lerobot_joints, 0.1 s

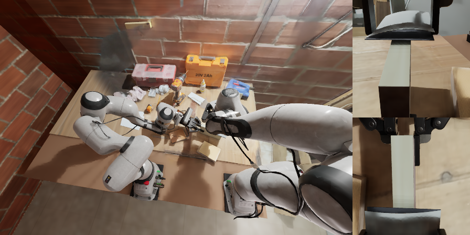R joints 21 -20 8 -164 6 143 -51, 306 -120 121, -1 1 -100, 96 -28 -2, 63. L joints -117 -74 118 -148 -3 160 118, 326 -48 51, -25 -91 -33, -96 27 0, 20. Camera -99 20 929, 49 13 -86, 14 -99 -7
{"right_j1.pos": 20.6, "right_j2.pos": -20.1, "right_j3.pos": 7.8, "right_j4.pos": -164.3, "right_j5.pos": 5.6, "right_j6.pos": 143.1, "right_j7.pos": -51.0, "right_grip.pos": 70, "left_j1.pos": -117.0, "left_j2.pos": -74.0, "left_j3.pos": 118.4, "left_j4.pos": -147.7, "left_j5.pos": -3.2, "left_j6.pos": 159.6, "left_j7.pos": 117.5, "left_grip.pos": 23}

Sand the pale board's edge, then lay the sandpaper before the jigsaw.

{"right_j1.pos": 19.4, "right_j2.pos": -22.3, "right_j3.pos": 7.0, "right_j4.pos": -166.2, "right_j5.pos": 4.5, "right_j6.pos": 142.8, "right_j7.pos": -52.3, "right_grip.pos": 25, "left_j1.pos": -117.5, "left_j2.pos": -73.8, "left_j3.pos": 118.9, "left_j4.pos": -147.5, "left_j5.pos": -3.1, "left_j6.pos": 159.5, "left_j7.pos": 117.5, "left_grip.pos": 0}
